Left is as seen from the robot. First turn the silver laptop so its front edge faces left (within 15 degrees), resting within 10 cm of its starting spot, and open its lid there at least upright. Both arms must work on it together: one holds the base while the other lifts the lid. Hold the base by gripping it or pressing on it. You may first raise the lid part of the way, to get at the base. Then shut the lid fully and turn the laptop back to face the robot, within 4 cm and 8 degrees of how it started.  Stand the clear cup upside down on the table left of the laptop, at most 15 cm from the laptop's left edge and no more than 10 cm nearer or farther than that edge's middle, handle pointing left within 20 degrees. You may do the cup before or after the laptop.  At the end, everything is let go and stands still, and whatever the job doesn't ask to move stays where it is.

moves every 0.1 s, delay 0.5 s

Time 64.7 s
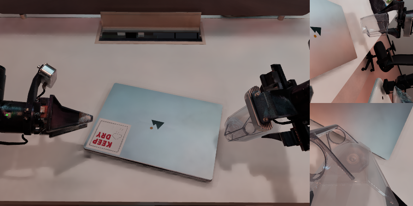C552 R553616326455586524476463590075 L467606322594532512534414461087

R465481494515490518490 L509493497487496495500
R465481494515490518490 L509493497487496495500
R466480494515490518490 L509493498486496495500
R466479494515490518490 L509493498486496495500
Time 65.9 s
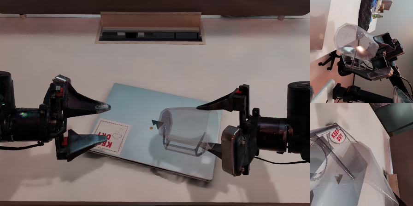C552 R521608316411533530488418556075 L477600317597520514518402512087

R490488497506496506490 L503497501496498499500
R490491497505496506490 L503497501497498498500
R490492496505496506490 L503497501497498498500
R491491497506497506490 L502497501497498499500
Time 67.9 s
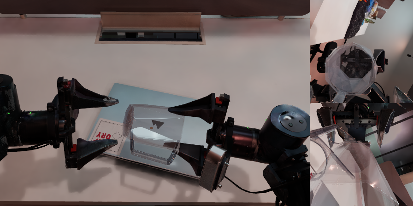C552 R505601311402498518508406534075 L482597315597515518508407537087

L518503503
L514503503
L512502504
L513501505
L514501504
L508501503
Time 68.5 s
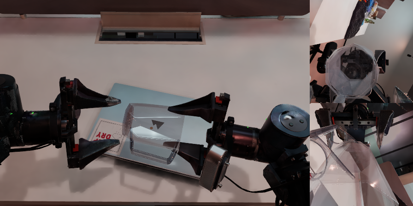C552 R505601311402498518508406534075 L484597315597515518508407537087

L506501504
L507501504
L508501503
L508500502
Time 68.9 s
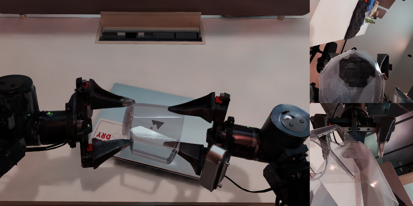C552 R505600311402498518508406533075 L490598316597516517508407537087

L508501503
L508501503
L504501503
L502499502
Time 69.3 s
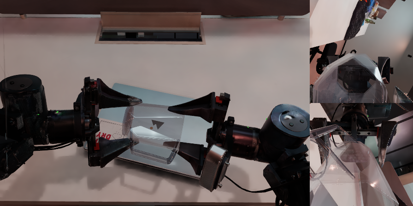C552 R505600311402498518508406533075 L492599317597516518508407537087

L501499502501500499466
L500500502500500500466
L500500501500500500479
L500500501500500500479
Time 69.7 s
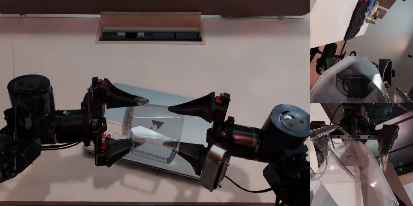C552 R505600311402498518508406533075 L495599317597516518508407537087

L500500501501500500479
hold
hold
hold
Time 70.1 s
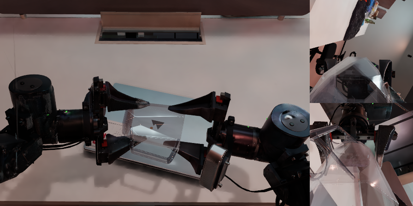C552 R505600311402498518508406533075 L496599318597515518508407537074

hold
R499501500500500500514
R499501500499500500514
R500501500499500500510
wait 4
R511501498
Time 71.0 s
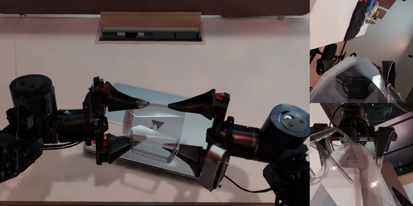C552 R505600311402498518508406533087 L496600318597516518508407536074

R522501495
R528500493
R527499492
R530499490 L494502503504503503490
R534499489 L488505507508506506490
R530498490 L487508508508507507490
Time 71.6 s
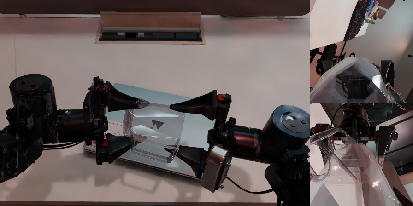C552 R507601310402498518508406534087 L496600318597515518508407536074

R530499490 L486513507509508509490
R533501490500500500500 L484513506511510510490
R524501491 L487511504508508508490
R519500492497502502500 L486512504509509509490
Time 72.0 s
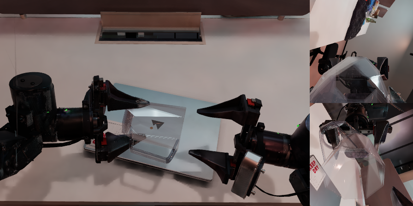C552 R519601308402498518508407535087 L495599319597516516510406533074

R519500493494504504500 L483513506511511510490
R516500495491507505500 L480513506513513511490
R510499497490509507500 L478515505513513511490
R508499499488510508500 L479515504513514511490
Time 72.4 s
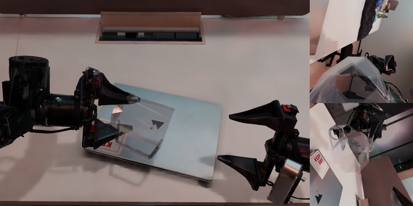C552 R532601305402497519509407535087 L489601323596525510523405519074

R509499501489511508500 L479515505513513512490
R509499501488512508500 L479514505512513512490
R509499501488512508500 L479513505512513512490
R510501501487512508500 L478513505512513512490
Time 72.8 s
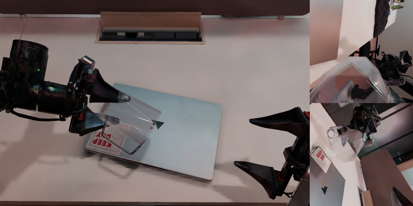C552 R538601303403495525516410541087 L483604328593537504537407500074

R510502502487512508500 L478513505512512512490
R510502502487512508500 L479512506512512511490
R510502502487511508500 L479512506512512511490
R510503501487511508500 L478512506511513512490
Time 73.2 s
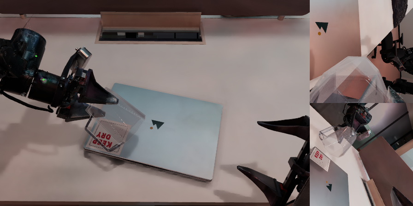C552 R540600302408491538529419551087 L475608332586551498549416477074

R510503501487512508500 L478512506511513512490
R511504501487512508500 L478512506511512511490
R511505501486512508500 L479512506511512511490
R510505500486511508500 L478512507511512512490
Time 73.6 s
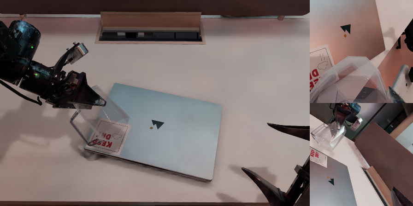C552 R542600301415490551543431558087 L468611337576564497556431454074

R510505500486511508500 L478512507511512512490
R511506500486511508500 L478512507511512512490
R511506500486512508500 L478511508512512512490
R510507500486512508500 L478511509513513512490
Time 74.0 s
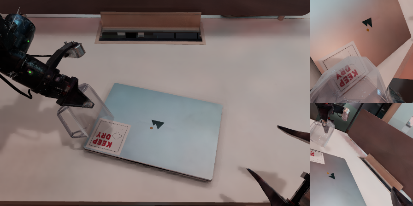C552 R545599301423492564556444561087 L460615342565576499557450435074

R510507500486512508500 L478511510512513512490
R510506500486511508500 L479513508512512512490
R510504499487510507500 L481514507512512511490
R507503500491507505500 L488508503507508507490
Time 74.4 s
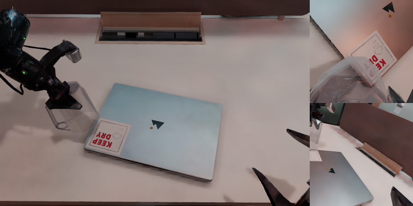C552 R548599301433496574569459560087 L452618346553585504553471420074

R506503500492507504500 L493505501504504504490
R506502499492507505500 L495508499501502502490
R506501499493507504500 L494510498
R505501500493505504500 L495510497
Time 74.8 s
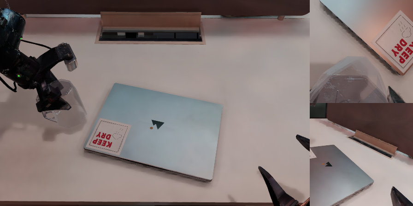C552 R552600301445504583580475554087 L445623350541590513543493410074

R504501500494504503500 L497511496
R504500500496504503500 L499512495
R504500500496505502500 L499512495
R504499500496505502500 L499512495
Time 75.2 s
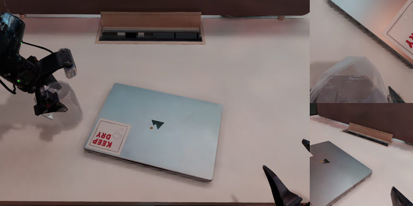C552 R554600301452510587586486549087 L442625352537591517538502408074

R503499500497503502500 L499510495
L499507495
R501498501 L499505494
R501497501 L499504494
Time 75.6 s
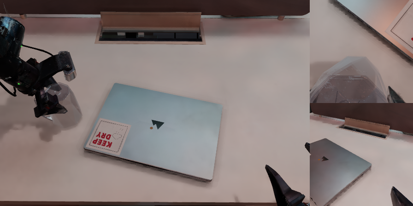C552 R555601301456514589589493545087 L442628353537591518538502408074

R500497501 L499504494
L499504494
L499504495
L499502496
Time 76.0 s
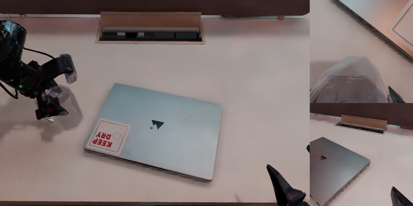C552 R556601301459517589590497542087 L442630353537591518538502408074

L500501498
hold
hold
hold
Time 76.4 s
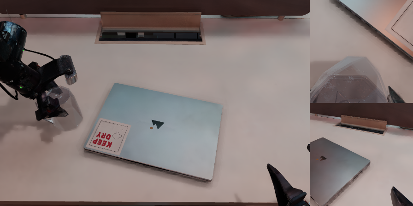C552 R556601301459517590590496542087 L442630352537591516538501407074

L500500500500500500514
L500500500500500500514
L500500500500500500511
hold
hold
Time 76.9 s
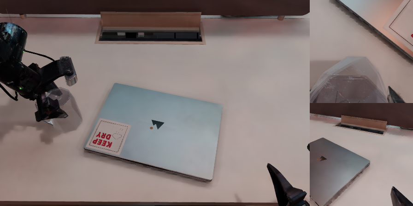C552 R556601301459517590590496542087 L442631351537592515538500407074

hold
hold
L499486499
L498472499
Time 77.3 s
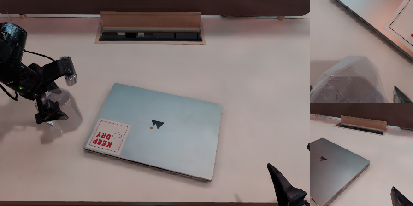C552 R556600301459516590590496542087 L442631351537592515538500407087

L496464498
L495464496
L491459494
L489453493
L492471493
L497494493
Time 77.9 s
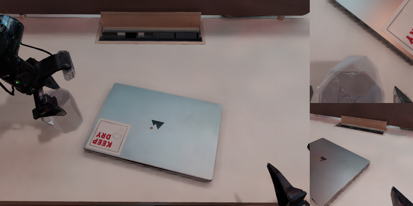C552 R556600301459516590590496542087 L441625352537592515538500407087

L501503496
L502502499
hold
hold
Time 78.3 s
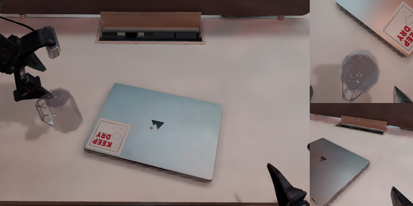C552 R556600301459516590590496542087 L438608351536592518538503408087

hold
hold
hold
hold
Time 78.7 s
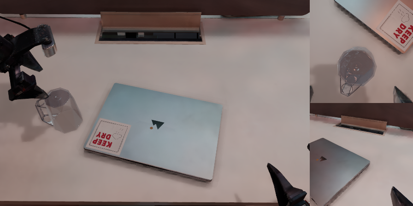C552 R556600301459516590590496542087 L437608350536592516538501408087

hold
hold
hold
hold
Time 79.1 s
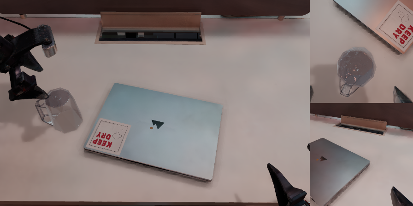C552 R556600301459516590590496542087 L437608350537592516538500407087

hold
hold
hold
hold
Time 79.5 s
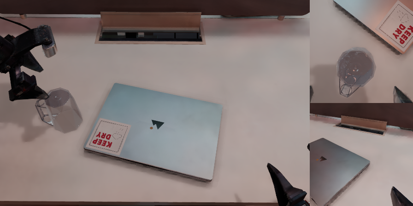C552 R556600301459516590590496542087 L437608350537592515538500407087

done
